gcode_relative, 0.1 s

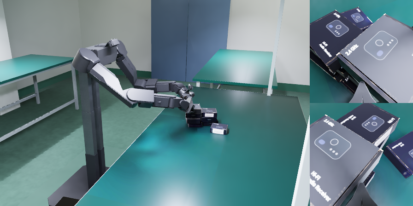R 615 126 131, 44 68 -58, 84 -54 1, 0. L 577 247 135, 72 -41 -57, -49 -87 0, 0. Camera 998 -1660 851, -33 88 -34, 94 35 0

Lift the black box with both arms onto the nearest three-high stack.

T1 G91 G1 X1.2 Y-2.1 Z0.2 A-0.1 B0.2 C0.0 S0.0
T2 G91 G1 X0.0 Y0.0 Z0.0 A0.0 B0.0 C0.0 S0.3
